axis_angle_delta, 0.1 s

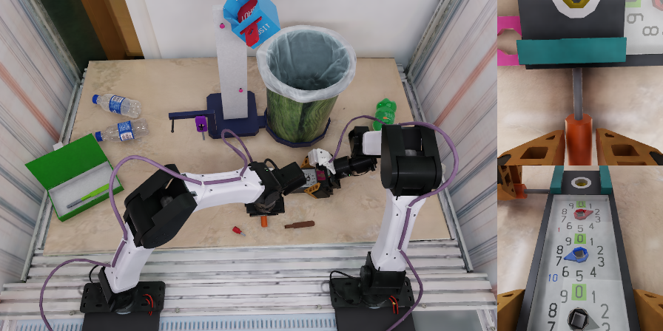R 317 -176 22, -3 86 -51, 100 4 0, 68. L 228 -48 25, 21 -1 -98, 4 -100 2, 17. Camera -168 -5 967, 49 0 -87, -2 -100 -1

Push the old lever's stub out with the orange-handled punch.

right position: 0.1 -0.1 -0.3; rotation: -0.50 -0.82 0.28 1.8; gripper: 2.7
left position: 1.9 -0.3 -0.1; rotation: 0.16 -0.41 0.90 0.7; gripper: 0.2
